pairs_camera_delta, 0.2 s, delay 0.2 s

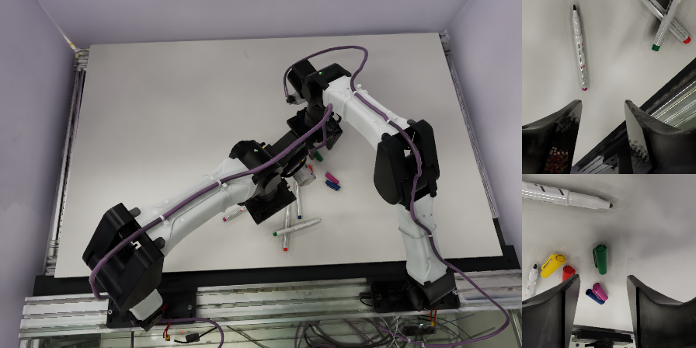R 155 -66 936, 1 39 92, 86 -48 19, 48. L -17 78 805, 8 29 95, 53 79 -29, 48. Camera 884, 1 -36 -93

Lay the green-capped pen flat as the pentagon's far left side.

R: position x=-5 y=+3 z=+10 rotation rx=+1.5 ry=-1.0 rz=+0.4 grip=-12 | L: position x=+1 y=+1 z=+0 rotation rx=-0.2 ry=+0.2 rz=+0.0 grip=+1
